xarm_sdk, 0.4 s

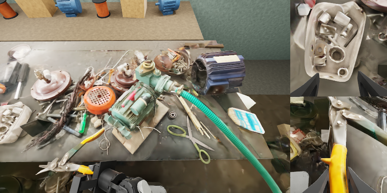R 299 97 39, 20 81 -55, 97 -11 19, 26. L 405 499 108, 57 15 -81, 25 -97 0, 55. Camera 321 -110 556, 50 2 -87, 1 -100 -1
right.set_servo_cartesian([299.0, 97.5, 38.6, 160.5, -54.7, 99.5])
right.set_gripper_position(244)
left.set_servo_cartesian([405.2, 499.0, 108.3, 179.9, -36.3, 14.6])
left.set_gripper_position(518)

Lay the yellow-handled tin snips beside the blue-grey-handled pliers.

right.set_servo_cartesian([336.0, 113.8, 36.6, 151.5, -55.4, 106.6])
right.set_gripper_position(0)
left.set_servo_cartesian([405.1, 499.3, 107.8, 179.6, -36.2, 14.9])
left.set_gripper_position(516)
